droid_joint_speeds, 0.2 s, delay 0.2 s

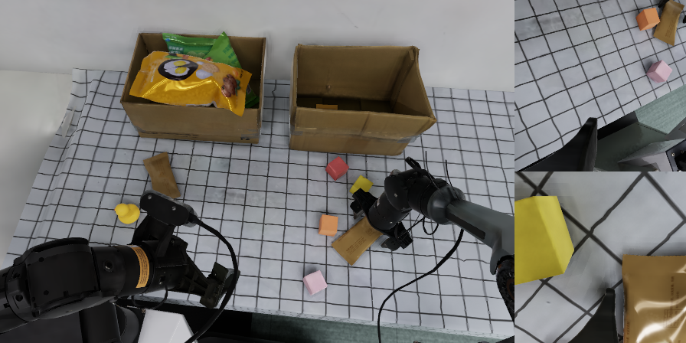R joints 25 102 -49 -1 42 69, 257 -192 16, -2 -1 -100, -72 -70 3, 74. L joints -62 44 -48 4 63 -45, 102 127 242, 28 -47 -83, -38 -85 35, 99. Camera 2 41 787, 43 4 -90, 11 -99 1

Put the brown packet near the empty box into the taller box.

[0.02, -0.01, 0.00, 0.00, 0.00, 0.00, 0.44, 0.00, 0.00, 0.00, 0.00, 0.00, 0.00, 0.00]
